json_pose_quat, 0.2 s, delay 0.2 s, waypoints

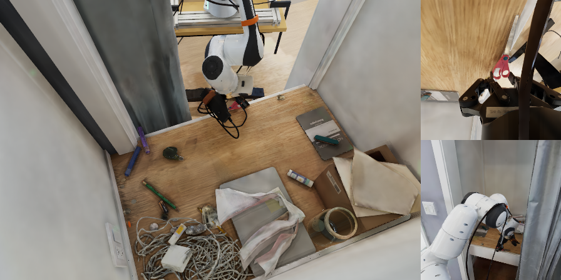R 538 36 23, -24 37 -90, -85 -53 1, 47. Camera 1199 -128 993, -45 2 -89, 6 100 0
{"arm": {"position": [0.538, 0.036, 0.023], "rotation": [0.106, -0.850, 0.474, 0.202], "gripper": 0.047}}

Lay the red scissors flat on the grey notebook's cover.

{"arm": {"position": [0.552, 0.095, 0.073], "rotation": [0.110, -0.850, 0.477, 0.197], "gripper": 0.008}}
